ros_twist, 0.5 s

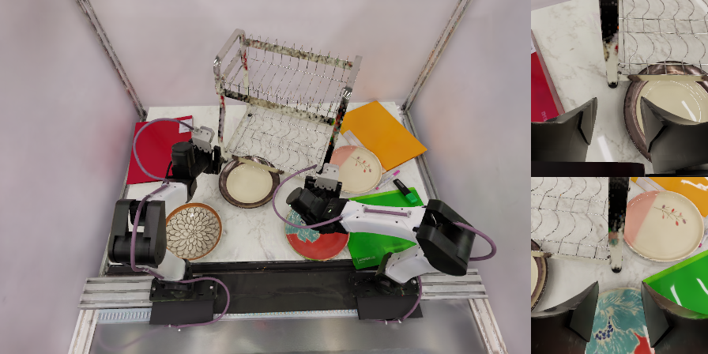R 274 -130 127, 89 -26 -38, -27 -96 4, 54. L 415 226 130, 85 -36 -39, -38 -93 2, 55. Camera -185 47 970, 52 0 -85, -2 -100 -1

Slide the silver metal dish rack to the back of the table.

right_twist: {linear: {x: 0.001, y: 0.001, z: 0.001}, angular: {x: 0.00, y: 0.00, z: 0.00}}
right_gripper: {position: 0.054}
left_twist: {linear: {x: 0.001, y: 0.000, z: 0.001}, angular: {x: 0.00, y: -0.01, z: 0.01}}
left_gripper: {position: 0.054}
